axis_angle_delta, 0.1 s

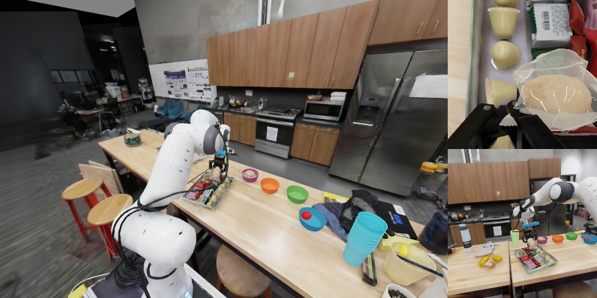R 555 181 82, -52 -6 -85, -9 100 -2, 57. Camera -127 -335 701, 75 49 -44, 52 -85 -5

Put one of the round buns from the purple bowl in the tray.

position: 0.5 0.5 -2.8; rotation: 0.54 -0.43 0.72 2.3; gripper: 1.8
